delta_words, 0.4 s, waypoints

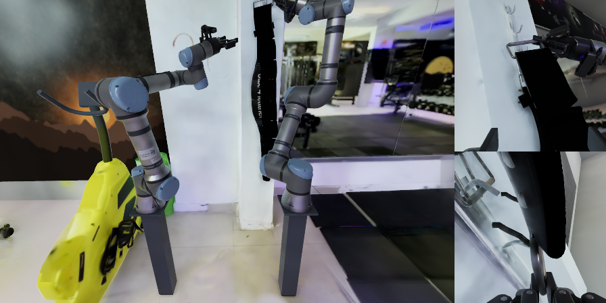R 261 -426 1305, -78 -37 50, -33 -43 -84, 12. L 31 -203 1159, 72 -34 61, 69 25 -68, 88. Camera 1275, -1 35 94, 100 4 0

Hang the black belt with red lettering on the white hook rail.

R down 3 away 12 tipaway 1 close 12 L right 0 tipaway 0
